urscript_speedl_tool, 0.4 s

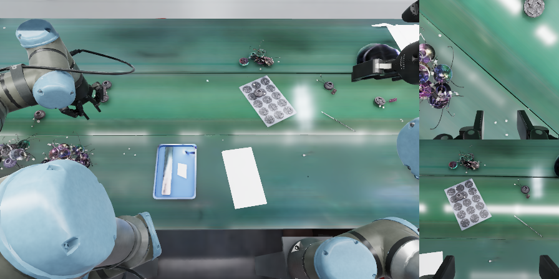R 371 439 380, -2 87 49, 100 0 3, 88. L -372 695 446, -2 100 2, 73 1 68, 38. Camera 872, 1 89 45, 100 -1 0

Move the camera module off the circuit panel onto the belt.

speedl(in_tool([0.000, 0.000, 0.000, 0.00, 0.00, 0.00]), a=5) # right
rq_move(0) # right
speedl(in_tool([0.012, -0.022, -0.017, 0.00, -0.04, -0.07]), a=5) # left
rq_move(143) # left
